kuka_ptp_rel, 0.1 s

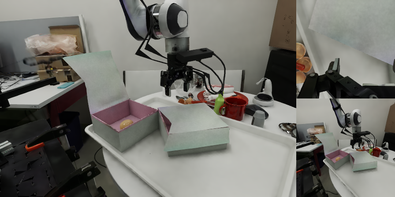R joints -14 39 16 -108 -22 144 -63, 622 12 144, -2 -4 -100, -98 18 1, 82. Camera 142 -382 390, 59 71 -39, 75 -66 -6

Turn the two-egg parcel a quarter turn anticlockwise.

PTP_REL {A1 -0.03, A2 -0.03, A3 0.18, A4 -0.20, A5 0.11, A6 0.36, A7 -0.07}
GRIP(82.7)
